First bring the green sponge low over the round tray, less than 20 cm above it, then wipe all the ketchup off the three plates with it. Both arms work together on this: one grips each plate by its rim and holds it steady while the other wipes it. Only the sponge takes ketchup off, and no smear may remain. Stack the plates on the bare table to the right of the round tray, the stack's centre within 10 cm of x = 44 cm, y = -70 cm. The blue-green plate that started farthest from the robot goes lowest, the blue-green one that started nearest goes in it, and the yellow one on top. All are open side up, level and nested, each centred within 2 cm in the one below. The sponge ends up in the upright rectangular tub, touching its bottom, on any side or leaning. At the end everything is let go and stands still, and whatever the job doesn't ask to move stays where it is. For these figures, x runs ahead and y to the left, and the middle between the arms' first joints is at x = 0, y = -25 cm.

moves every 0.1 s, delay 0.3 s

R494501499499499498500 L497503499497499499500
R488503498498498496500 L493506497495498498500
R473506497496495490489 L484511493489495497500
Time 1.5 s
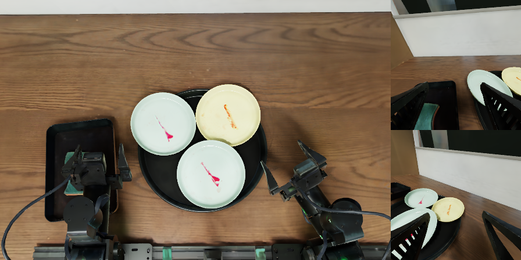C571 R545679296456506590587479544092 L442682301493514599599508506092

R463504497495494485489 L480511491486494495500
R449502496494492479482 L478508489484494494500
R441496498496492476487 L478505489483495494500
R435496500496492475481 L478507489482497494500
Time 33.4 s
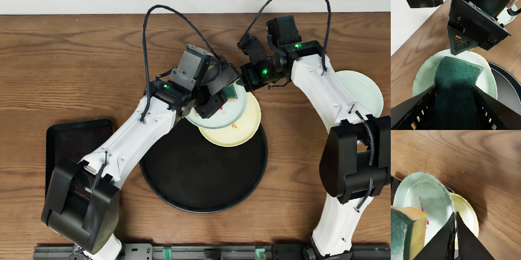C571 R526697350450584522580534550004 L511687336545579542557511419053

L499538489498501507490
L506529480501501506490
L508519482502501504490
R498495501 L504513487500500502490
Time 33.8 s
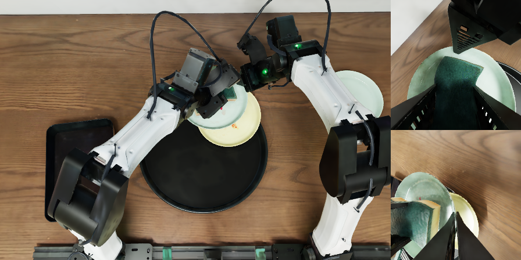C571 R526697350450584522580534550004 L512694339542579545557515420053

R497493500 L500511495499499499490
R497493501 L499511498499499498490
R497493500 L494510507496500497490
R497493500 L489510516493500497490
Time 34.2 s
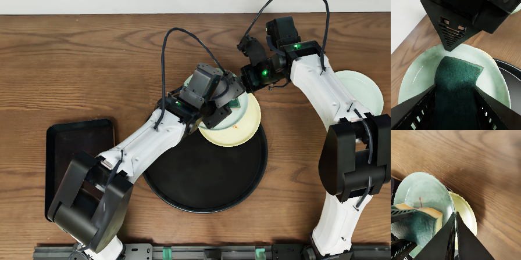C571 R527699350452585521580533550004 L514697335541578548556520419053

R497493500 L485509524491501497490
R499494500 L482509532491500498490
R499495500 L485510524492501501490
R500495500 L489511514494501503490
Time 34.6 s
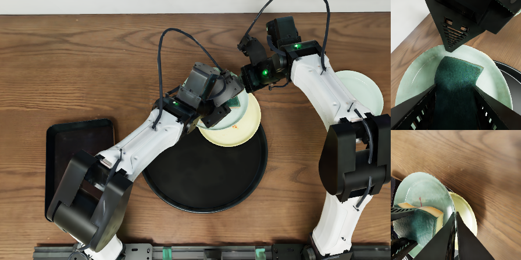C571 R527699350451585521580533550004 L514698336544576548557518420053

R500495501 L493510507496501504490
R501496501 L494510505497501504490
R501496501 L499510497500500503490
R501496501 L505511488503500503490
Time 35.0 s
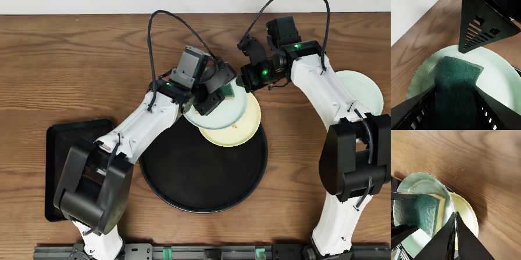C571 R526699350450584521580535549004 L511697342545579542557511419053

R501496501 L509512479505499503490
R500496501 L512512470505499503490
R500496500 L509513477502499501490
R500496500 L503514487499499500490
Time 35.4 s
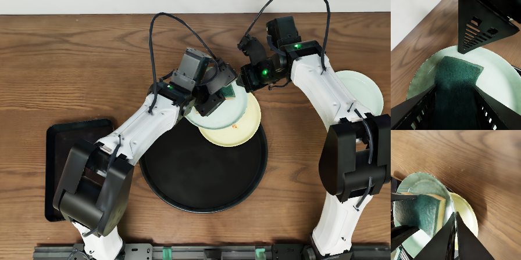C571 R527699350451584521580534549004 L512697341545577545557515419053

R499496500 L498514495498499499490
R499498500 L498514497497499498490
L493513506495500497490
R498499500 L489512516492500496490
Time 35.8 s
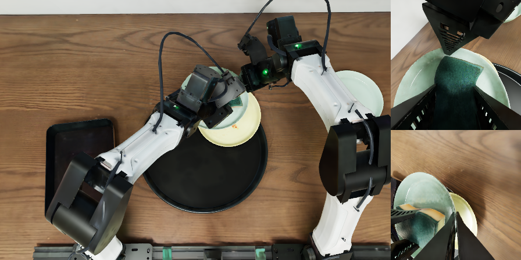C571 R527698351451585522580533549004 L516697336546573551557520420053

R498499499 L485512524490501497490
L482512531489500498490
R499501498 L484513523492500501490
R499501498 L488513514494501503490
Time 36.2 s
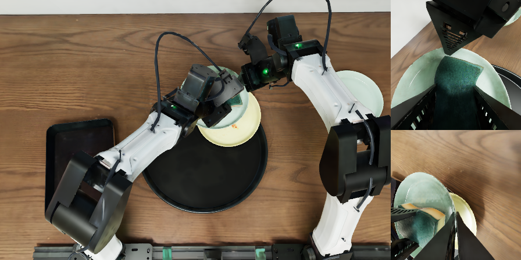C571 R527698351452585523580533549004 L515696337550572549557516419053

R499501498 L491514506495501506490
R500502499 L491514504495501508490
R501502499 L494515494496500510490
R502503500 L498516485499500512490
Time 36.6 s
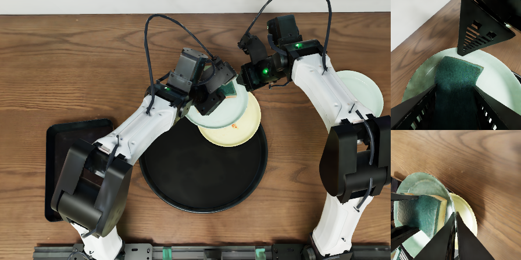C571 R527697351451584522580534550004 L512696343550575544558510419053

R502503500 L501516476500499513490
R502503500 L504517468501499513490
R502503500 L502518475500499508490
R502502501 L499519486499499504490
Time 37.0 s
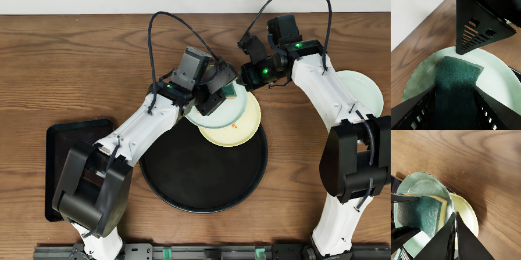C571 R526697351450584522579535550004 L512696342546577544557512419053

R502502501 L495519495498498502490
R501502500 L496518497497499501490
L489513509494499499490
L483509521491500498490
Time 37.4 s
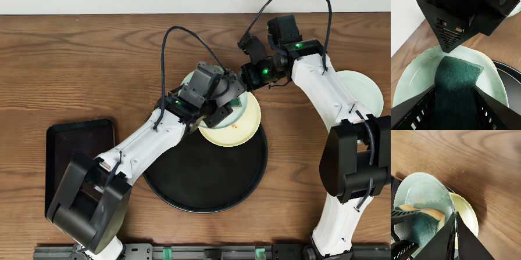C571 R526697350450584522580534550004 L515696335542577548556520419053

L489487525495500496490
L496465526502500496490
R501502499 L502451514504501497490
R501505500 L505442507504502497490
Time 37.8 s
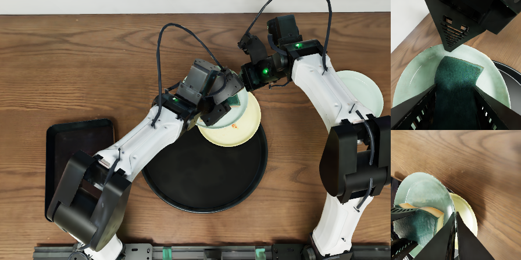C571 R527697351450584522580534550004 L513696337544577546557516419053

R502507500 L498441496503501498490
R502506500 L493439491503501497490
R502506500 L474454491502499497490
R501506500 L460471494502498497490
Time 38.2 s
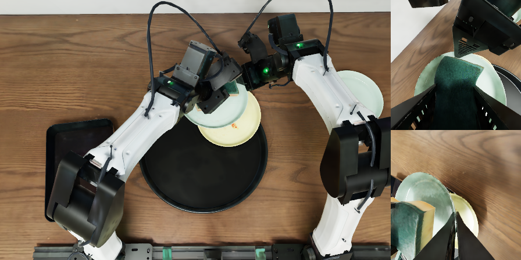C571 R526696351449583523579535550004 L512686339543578545558514420053

R501506500 L447490496499497498490
R502506500 L443508493495497500490
R502506500 L457514493494499500490
R501506500 L469512494495501500490
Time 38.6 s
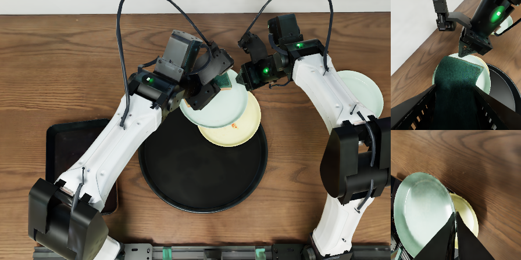C571 R526696351449583523579535550004 L504672336543576548560515422053

R501505499 L485506495497502499490
R501505499 L492501496498502498490
R500505499 L497500497
R500505499 L496500498
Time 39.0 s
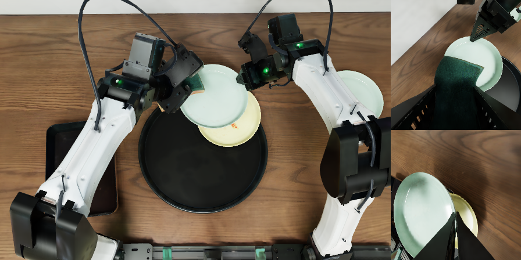C571 R526696351450583523580534550004 L490675336540579546564512424053

R500505499 L496501498
R500504499 L496500498
R500504499 L497500498
R500503499
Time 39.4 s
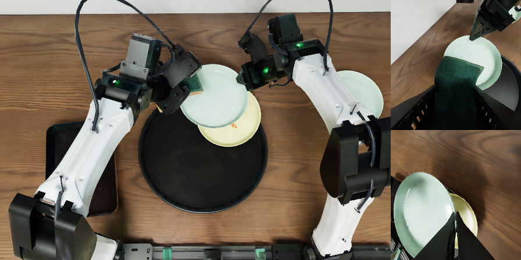C571 R527696351450584523580534550004 L489675335541579545563511423053

R500502499
hold
hold
hold
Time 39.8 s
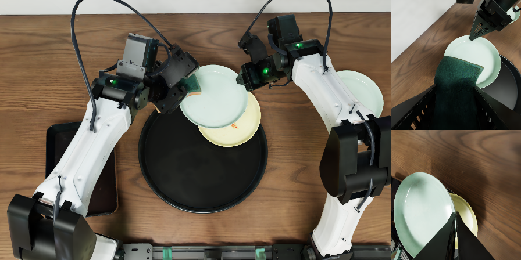C571 R527697351450584523580534549004 L488675335542579544562510423053

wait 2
R504494500501501500497
R508487500503502501497
R522486499503506501497
R536483499504510501497
R554481501505515501497
R566480502506518501497
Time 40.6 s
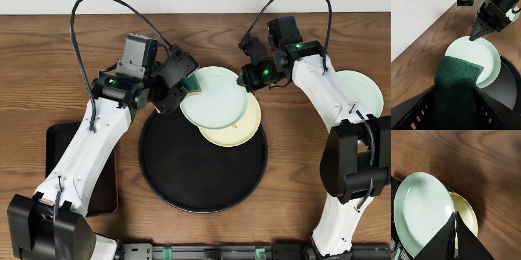C571 R528699350451584521581535548004 L488675335542579544562510422053

R573484501505520501497
R576489499503521501497
R575490498502521501497
R575488498503521500497
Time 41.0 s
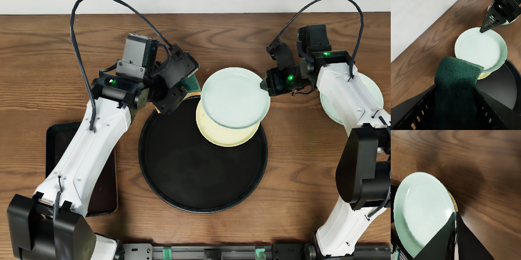C571 R546700348455585528587535534004 L488675335542579544562510422053

R574484499505521500497
R575481500505521500497
R576481500505521499497
R576481500505521499497
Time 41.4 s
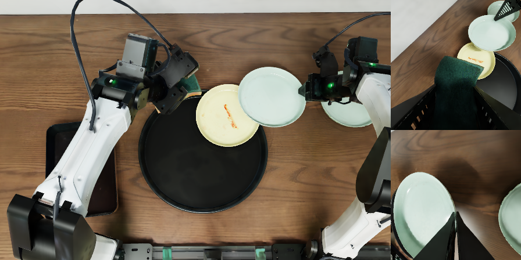C571 R573704345463586535593536510004 L488675334542579544562510422053

R576484502505521499497
R577487505505521499497
R569496506503518499497
R560504505502514499497
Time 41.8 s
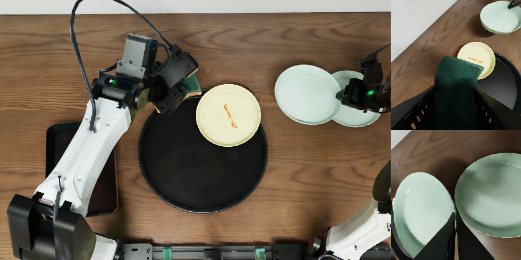C571 R599703342472586544593536488004 L488675334542579544562510422053

R550509506503510499497
R544512507504508498497
R534510508504505498497
R525508507503502498497
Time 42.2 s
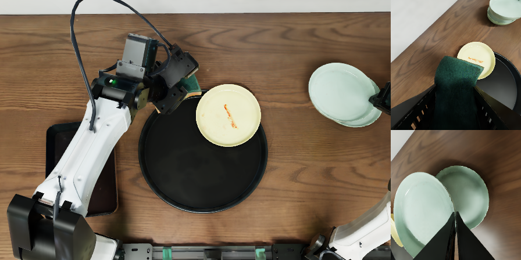C571 R621707340481586548588536470004 L488675334542579544562510422053

R516499509504500498497
R510491510505499497497
R508487511505499497497
R507486511505499497497
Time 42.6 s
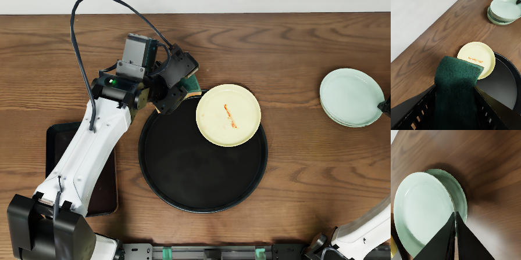C571 R629715338483586548586536464004 L488675334542579544562510422053

R507486510505499497497
R507486510505499498497
R505488508504499498497
R503492505
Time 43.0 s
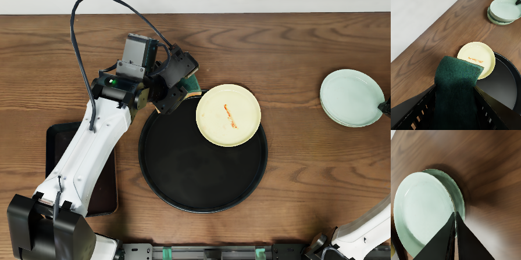C571 R630715338484586548586536464004 L488675334542579544562510422053

R501497502
R501497501
R501497501
R500498501
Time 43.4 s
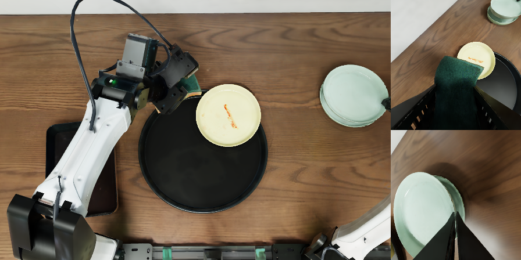C571 R632713341485585551587535466004 L488675334542579544562510422053

hold
hold
R501504501
R503509501500499500497
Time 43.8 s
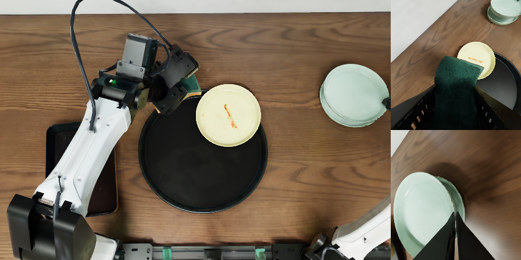C571 R632712341485585551587536467004 L488675335542579544562510422053

R502514501
R502518500
R500516498
R499511497
R498508497
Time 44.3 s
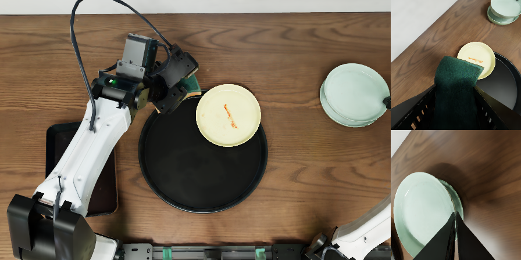C571 R633713342486584553588535468004 L488675335542579544562510422053

R498508497
R498508497
R498508497
R498507497
R498506497
R498504498
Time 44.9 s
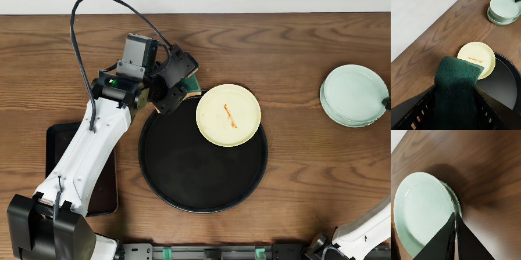C571 R633715342486584552588535468004 L488675335542579544562510422053

R498504498
R498504498
R498503498
R498503498
R499502498
hold
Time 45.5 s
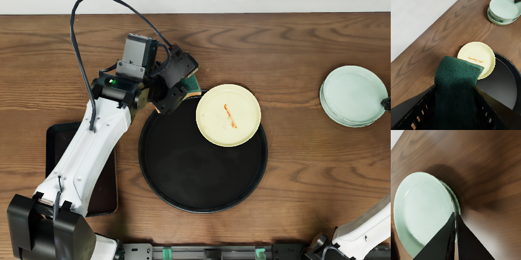C571 R633716342485584552588535468004 L488675335542579544562510422053

hold
hold
R500500500500500500521
R500500500500500500521
R500500500500500500514
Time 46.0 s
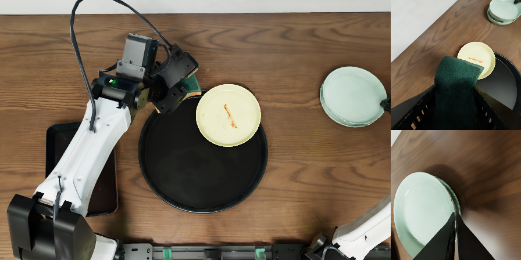C571 R633716342485584551588536468004 L488675335542579544562510422053

hold
hold
hold
R503494503501500499500
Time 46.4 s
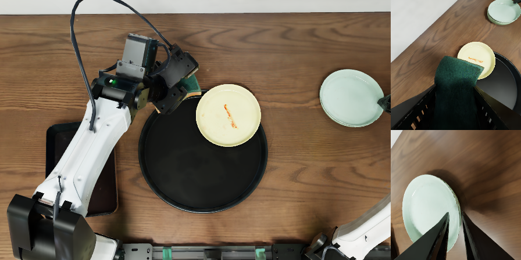C571 R633716342484584552588536468024 L488675335542579544562510422053

R506487506503500497500
R510472508504500496500
R513457510506500495500
R509437505507500494500
R502422497507500494500
R478422498507499494500
R460426505508499493500
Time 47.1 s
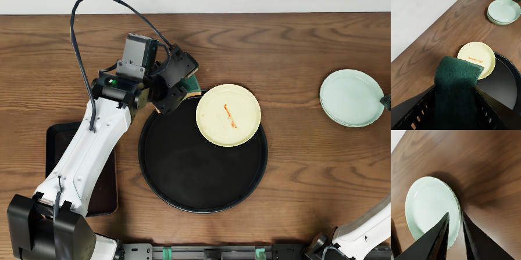C571 R634713342484584551587536467024 L488675335542579544562510422053

R438448505506495495505
R422473501501491498506
R420490498500485497500
R423494497502480495500
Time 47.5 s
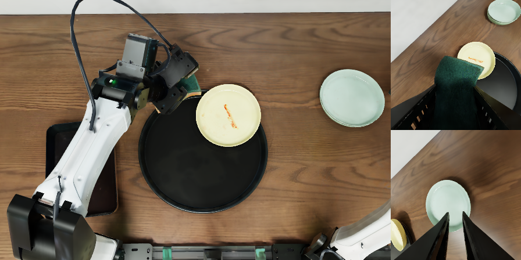C571 R627695341486583555589534471025 L488675335542579544562510422053

R424493497504476493500
R423491497506472491500
R422491497507470490500
R422492497507469490500
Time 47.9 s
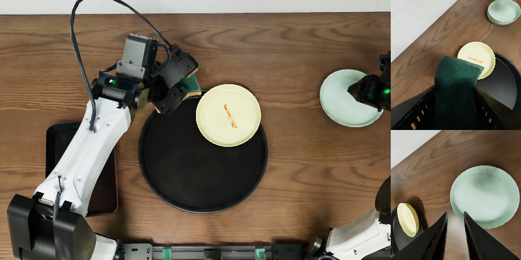C571 R599696341475583549593534488029 L488675335542579544562510422053

R423493497508471490500
R424493497509473491500
R432498496508481493500
R440502496507487494500
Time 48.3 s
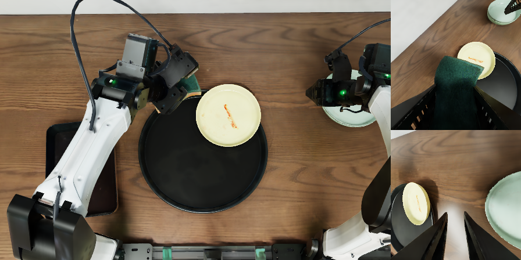C571 R572698341465584541593529521029 L488675335542579544562510422053

R458504496504495496500
R472503498502500497500
R488500500501503498500
R496498500501504498500
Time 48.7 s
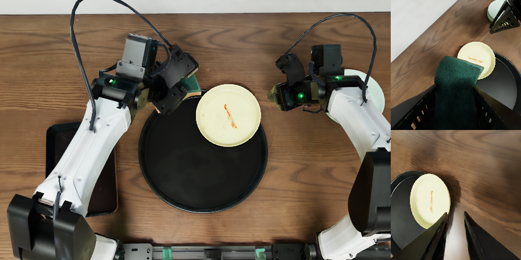C571 R548701341459584537586522546029 L488675335542579544562510422053

R499497500501504498500
R499496500501503498500
R498495500
R498494501
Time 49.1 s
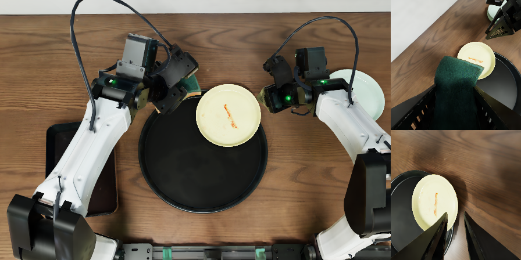C571 R543702341460584537586520546029 L488675335542579544562510422053

R498494501
R499494501
R500494501
R500494501
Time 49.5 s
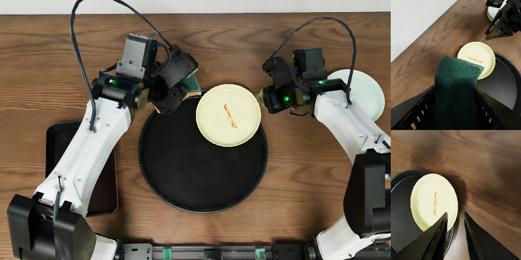C571 R543703341462585537587519545029 L488675335542579544562510422053

R500495500
R500497500
hold
hold
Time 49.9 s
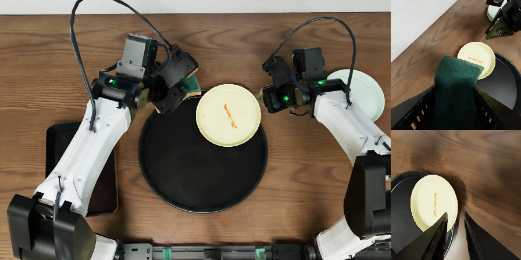C571 R543702341463584539588518544029 L488675335542579544562510422053

hold
R498506503
R496511505501499501500
R493520507502499500500
R492530505
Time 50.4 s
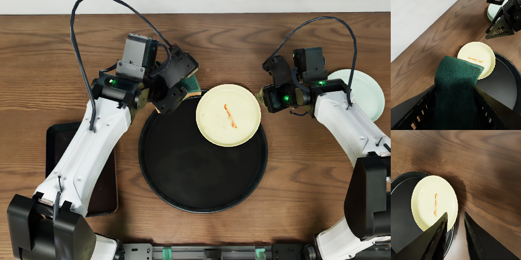C571 R543701341463584539588518544029 L488675335542579544562510422053

R493536502497500500500
R496539499495501499500
R498537497494501499500
R497534497494501499500
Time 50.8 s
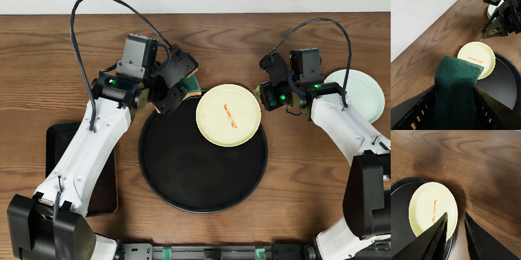C571 R541702345461580546587515547029 L488675335542579544562510422053

R499527497495501499500
R500522496495501499500
R501518497495500499500
R501516498495500499500
